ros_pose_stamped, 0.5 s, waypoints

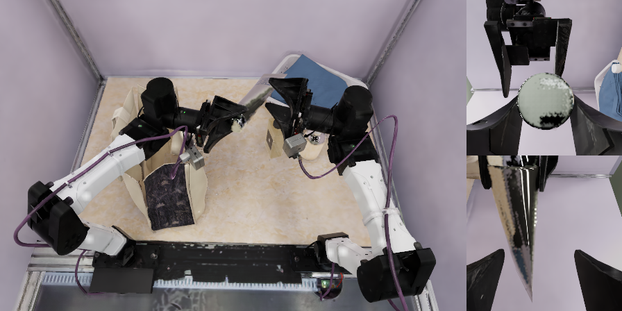R 302 -116 422, 25 97 1, -2 0 100, 83. L 256 -42 396, -21 -98 -2, -1 2 -100, 49. Camera -159 -41 965, 48 2 -88, 2 -100 -1
right_pose: {position: {x: 0.3022, y: -0.1159, z: 0.4215}, orientation: {x: 0.085, y: 0.699, z: 0.703, w: 0.096}}
right_gripper: {position: 0.0832}
left_pose: {position: {x: 0.2563, y: -0.0424, z: 0.3957}, orientation: {x: -0.071, y: -0.710, z: 0.696, w: 0.081}}
left_gripper: {position: 0.0488}

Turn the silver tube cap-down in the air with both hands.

right_pose: {position: {x: 0.2826, y: -0.1475, z: 0.4122}, orientation: {x: 0.172, y: 0.686, z: 0.707, w: -0.020}}
right_gripper: {position: 0.0831}
left_pose: {position: {x: 0.2574, y: -0.0423, z: 0.4049}, orientation: {x: -0.076, y: -0.705, z: 0.702, w: 0.065}}
left_gripper: {position: 0.0054}
